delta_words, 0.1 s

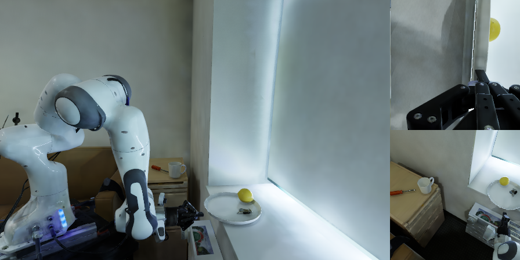R 24 481 778, 92 15 37, 14 -99 6, 0. Camera 496, 0 14 99, 100 0 0

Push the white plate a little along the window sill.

R right 3 up 2 away 2 tipaway 0
